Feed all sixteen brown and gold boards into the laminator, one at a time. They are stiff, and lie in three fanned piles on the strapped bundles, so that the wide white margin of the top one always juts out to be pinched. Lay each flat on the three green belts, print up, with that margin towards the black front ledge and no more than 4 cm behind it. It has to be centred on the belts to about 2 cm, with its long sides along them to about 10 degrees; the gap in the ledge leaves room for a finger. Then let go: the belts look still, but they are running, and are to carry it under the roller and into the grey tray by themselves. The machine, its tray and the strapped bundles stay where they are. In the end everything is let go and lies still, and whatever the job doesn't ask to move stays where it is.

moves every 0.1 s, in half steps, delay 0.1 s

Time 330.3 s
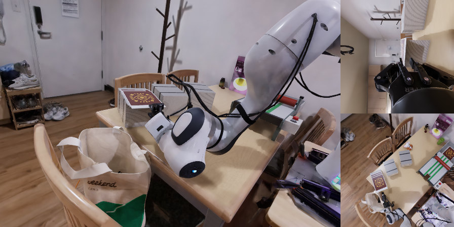C525 R492576419461500592501600501032e596485356

R484502545
R478504549
R476506535
R475506519
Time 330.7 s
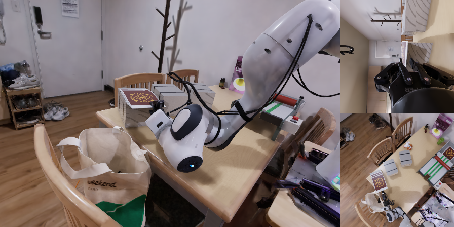C525 R492576426463500593501600501032e595486357

R478506507
R478506501
R484506501
R490504504
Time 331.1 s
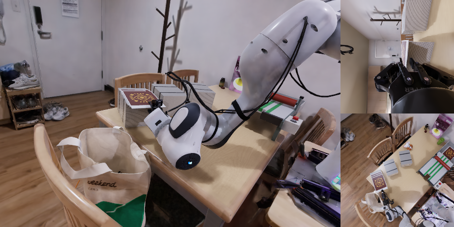C525 R490576426461500592501600501032e595486358

R494502504500500500469
R498502502500500500469
R500500500500500500472
R502500498500500498481
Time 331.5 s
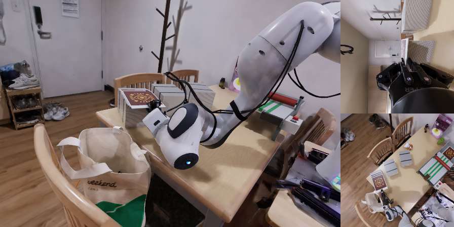C525 R489577427461499592500600501010e594487359

R502500498498500498490
hold
hold
hold
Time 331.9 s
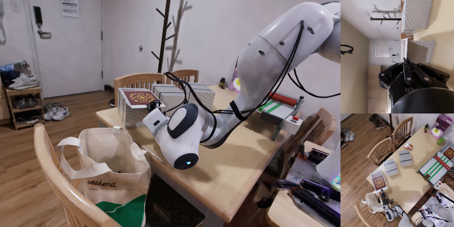C525 R489577427461499592501600501004e594487359

hold
hold
hold
hold
